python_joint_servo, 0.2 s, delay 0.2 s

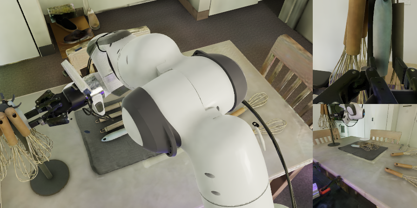R joints 14 31 -5 -105 87 86 42, 548 364 309, -24 97 -2, 97 24 -1, 33. Camera -28 204 958, 59 -24 -77, -37 -93 0
arm.servo_j([0.238, 0.546, -0.091, -1.834, 1.522, 1.506, 0.735])
arm.gripper.move(0.033)

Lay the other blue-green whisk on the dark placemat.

arm.servo_j([0.263, 0.507, -0.083, -1.890, 1.551, 1.573, 0.718])
arm.gripper.move(0.034)
